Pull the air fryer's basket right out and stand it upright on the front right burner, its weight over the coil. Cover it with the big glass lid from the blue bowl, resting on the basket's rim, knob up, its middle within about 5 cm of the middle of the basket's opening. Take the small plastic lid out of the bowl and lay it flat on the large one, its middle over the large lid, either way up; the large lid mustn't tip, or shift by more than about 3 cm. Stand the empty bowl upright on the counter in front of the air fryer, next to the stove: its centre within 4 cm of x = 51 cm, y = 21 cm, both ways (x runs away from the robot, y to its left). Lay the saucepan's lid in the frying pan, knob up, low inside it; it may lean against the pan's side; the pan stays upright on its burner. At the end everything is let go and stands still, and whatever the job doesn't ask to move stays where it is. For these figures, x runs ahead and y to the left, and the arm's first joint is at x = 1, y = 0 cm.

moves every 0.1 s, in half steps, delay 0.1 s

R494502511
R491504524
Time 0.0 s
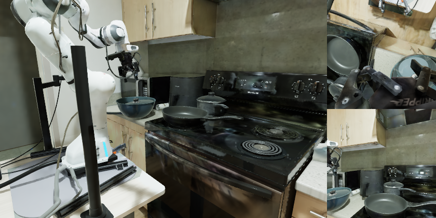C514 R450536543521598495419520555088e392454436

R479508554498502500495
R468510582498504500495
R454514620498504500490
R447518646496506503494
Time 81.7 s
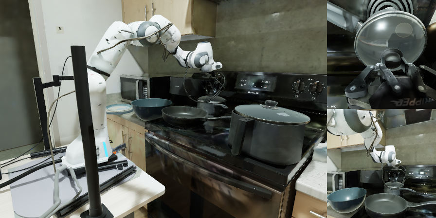C514 R581558576526594523433500574043e472471490

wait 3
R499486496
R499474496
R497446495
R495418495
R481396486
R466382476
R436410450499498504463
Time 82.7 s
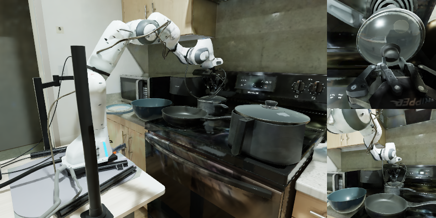C514 R582547574528593523433502574029e469468488

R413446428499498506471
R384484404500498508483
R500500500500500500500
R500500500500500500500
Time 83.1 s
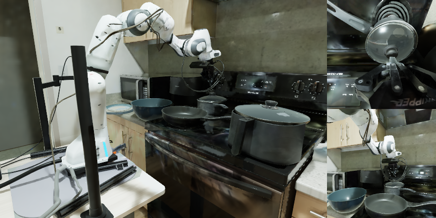C514 R575541564529594520435503576001e462461484

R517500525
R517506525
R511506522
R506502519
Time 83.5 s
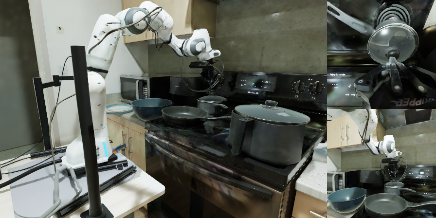C514 R577541565529593520435504576001e461461483

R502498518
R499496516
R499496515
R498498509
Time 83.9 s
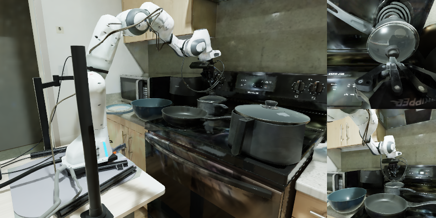C514 R577541566530593521435504576001e462461484

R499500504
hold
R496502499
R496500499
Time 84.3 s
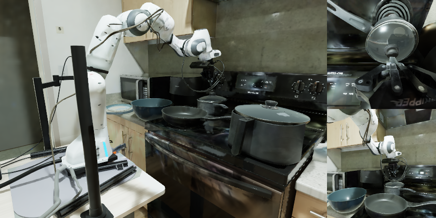C514 R578541567529593521435503576001e463462484

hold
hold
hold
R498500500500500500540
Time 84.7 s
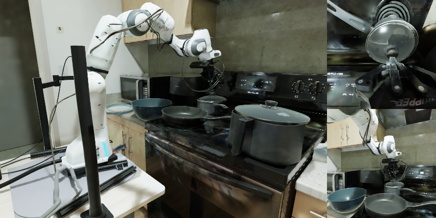C514 R577541567529593521435503576001e463462484

R498500500500500500540
R498500500500500500540
R498500500500500500540
R498500498500500500540
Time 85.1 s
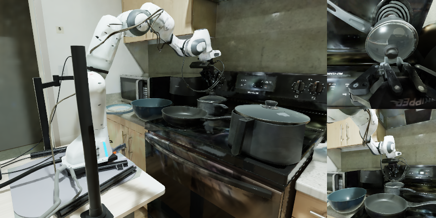C514 R577541567529593521434503575038e463462484

R498500498500500500534
R500500498500500500521
R500500498500500500509
hold
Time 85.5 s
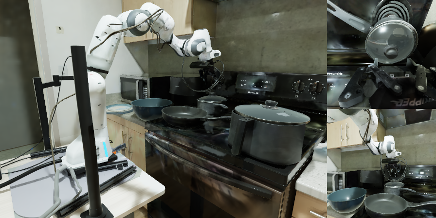C514 R577541567529593521434503575072e463462484

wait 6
R499508506500498502500
R501516514501498504500
R507534525501496506500
R513550534504494507500
R522566538504496507500
